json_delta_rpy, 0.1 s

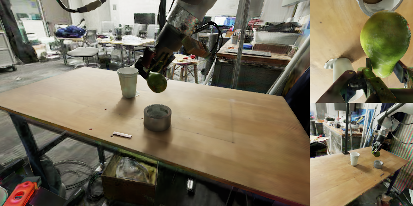R 542 -115 149, -10 50 -86, -95 20 23, 36. Camera 60 -362 320, 81 37 -46, 43 -90 2

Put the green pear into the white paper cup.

{"arm": {"position": {"x": 9.2, "y": 20.4, "z": 14.7}, "rotation": {"roll": 5.3, "pitch": -2.8, "yaw": 1.3}, "grip": 0.00}}
